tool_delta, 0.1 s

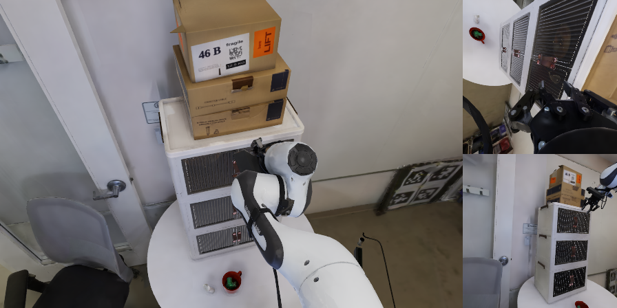R 84 713 643, -19 74 65, -38 -67 64, 50. Camera 1492, 0 73 68, 100 0 0

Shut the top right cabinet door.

R508474466507500503537
